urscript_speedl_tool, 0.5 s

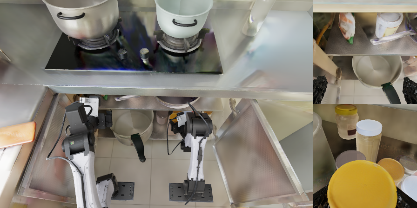R 132 1013 528, -35 37 86, 93 0 37, 65. L -239 671 382, 4 59 81, 100 0 -4, 94. Camera 1218, 1 84 53, 100 -1 0

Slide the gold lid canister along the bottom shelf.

speedl(in_tool([-0.002, 0.000, 0.000, -0.01, -0.01, 0.00]), a=5) # right
rq_move(43) # right
speedl(in_tool([-0.018, 0.008, 0.005, 0.01, -0.05, -0.03]), a=5) # left
rq_move(65) # left
